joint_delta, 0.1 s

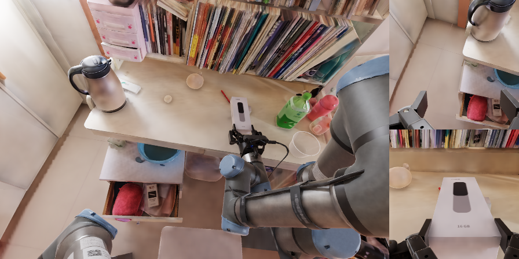R joints -20 -110 -141 -164 -17 232, 445 -295 77, 96 -17 -24, -18 -98 0, 75. L joints -44 -54 -111 -85 70 40, 376 447 416, 47 -2 -88, 1 -100 2, 88. Camera 57 42 770, 49 -15 -86, -17 -98 7

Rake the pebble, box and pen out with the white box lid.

R497499543570467382460
